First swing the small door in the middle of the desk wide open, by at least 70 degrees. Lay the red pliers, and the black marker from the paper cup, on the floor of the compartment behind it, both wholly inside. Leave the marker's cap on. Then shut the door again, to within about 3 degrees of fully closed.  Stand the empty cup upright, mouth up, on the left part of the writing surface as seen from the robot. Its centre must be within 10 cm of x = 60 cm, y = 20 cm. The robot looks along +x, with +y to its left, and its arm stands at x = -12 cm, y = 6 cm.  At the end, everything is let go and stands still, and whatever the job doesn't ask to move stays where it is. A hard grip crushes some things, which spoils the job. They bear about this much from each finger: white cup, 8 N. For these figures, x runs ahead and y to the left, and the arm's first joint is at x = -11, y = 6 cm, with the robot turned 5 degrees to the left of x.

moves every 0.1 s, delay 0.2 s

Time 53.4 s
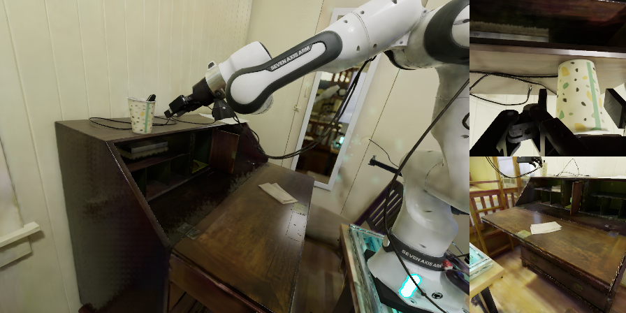C519 R447523406424562520473499404061e599456363

R482493514
R483494514
R483493512
R484491510
R486488507
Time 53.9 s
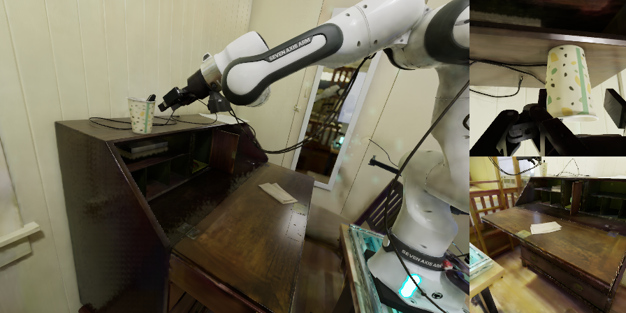C519 R445522407425562521473499404061e598457363

R490487503
R494488501
R499492500
R501497500
R503500500
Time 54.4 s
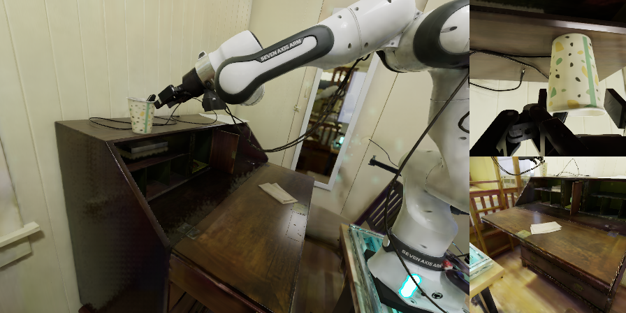C519 R440519408423560522473500404061e595459363

R503501499
R503501499
R503501499
R503501499
R503501499
R503501499
R503501499
R503501499
R503500499
R503499500
R502499500
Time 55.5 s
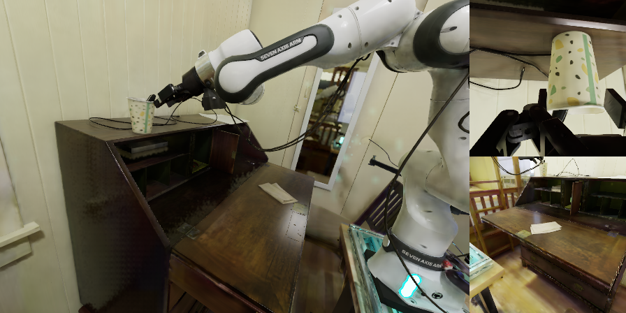C519 R441520408423561522473500404061e595459363

R502498500
R501498500
hold
hold
hold
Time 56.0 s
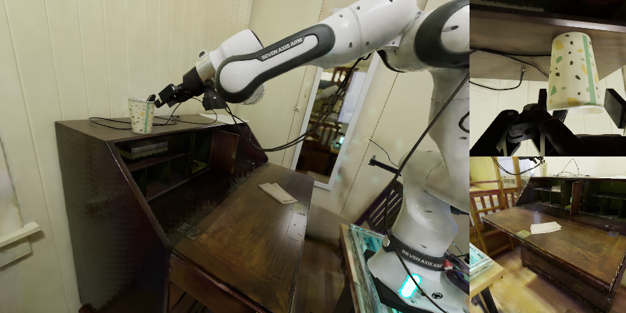C519 R441519408423561522473500404061e596459363

hold
hold
R490505498500500501526
R480510496500500502526
R470515499501500503524
R461518502501500504514
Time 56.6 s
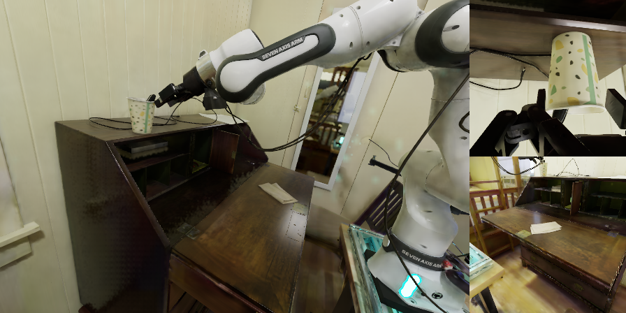C519 R441520408424561521473500404073e595459363

R462514505501500505505
R463512507501500505500
R465509510501501504500
R471504509501500503500
R471503508501500503500
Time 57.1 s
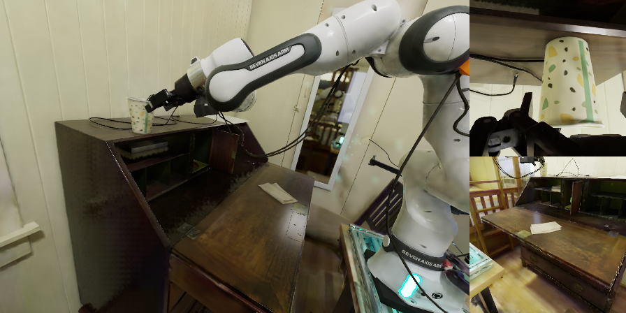C519 R434525408423560521473500404088e589463364

R473503508
R474504507
R477504506
R478505505
R479505505
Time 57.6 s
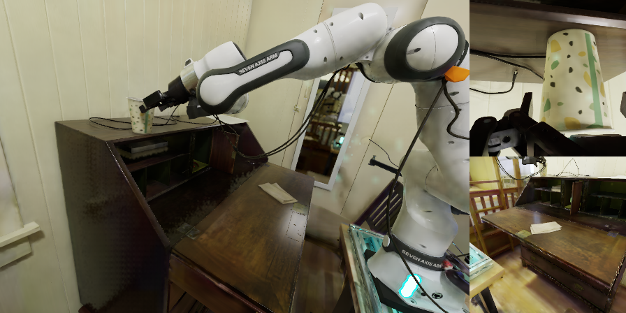C519 R429526409422558522473501404088e585467364

R479505504
R478506505
R480505504
R482504503
R485504503
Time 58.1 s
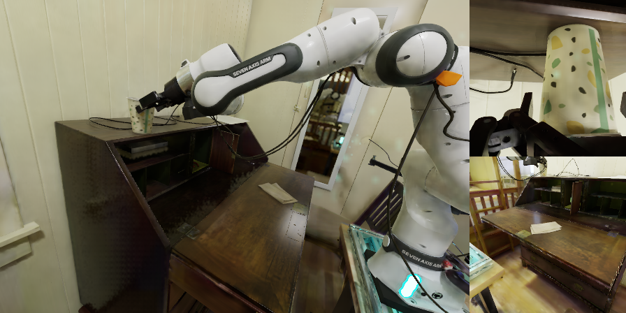C519 R426527410422558522473501404088e582470365

R487503502
R488503502
R489503502
R490502502
R492501501
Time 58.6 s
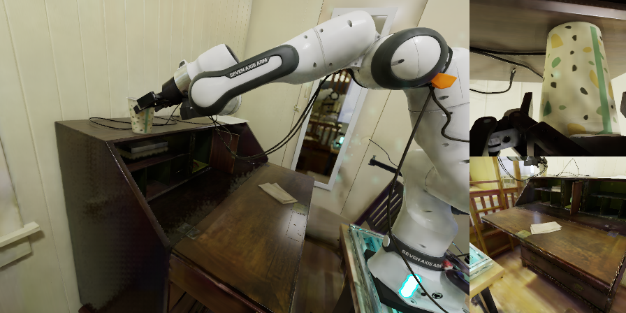C519 R424527411422558522473500404088e580471365

R495500501
R498499500
hold
R501498499
R502499499
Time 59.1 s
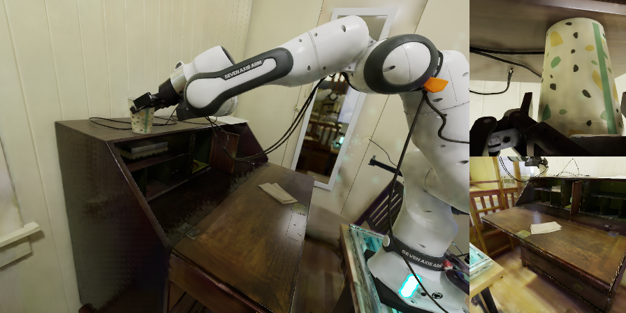C519 R422528411421557522473500404088e579474366

R502500499
R502500499
R503500499
R502500499
R502500499
R502500499
R502500499
R502500499
R502500499
R502500499
R502500499
R502500499
R502500499
R502500499500500500491
R502500499500500500491
R502500500500500500493
hold
